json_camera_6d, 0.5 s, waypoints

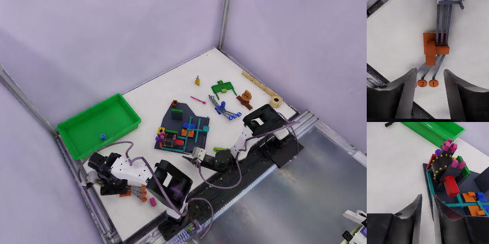R 8 151 1068, -92 -29 25, 34 -91 22, 16. L -258 281 981, -23 58 78, -12 -82 56, 46. Camera 1055, 0 -55 -83
{"right": {"position": [0.008, 0.151, 1.068], "rotation": [-0.164, -0.288, -0.944, 0.345, -0.913, 0.219], "gripper": 0.016}, "left": {"position": [-0.258, 0.281, 0.981], "rotation": [-0.964, -0.037, -0.262, -0.122, -0.816, 0.564], "gripper": 0.046}}

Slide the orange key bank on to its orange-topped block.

{"right": {"position": [0.008, 0.151, 1.068], "rotation": [-0.163, -0.289, -0.943, 0.345, -0.913, 0.220], "gripper": 0.015}, "left": {"position": [-0.269, 0.294, 1.003], "rotation": [-0.961, -0.049, -0.272, -0.115, -0.824, 0.555], "gripper": 0.047}}
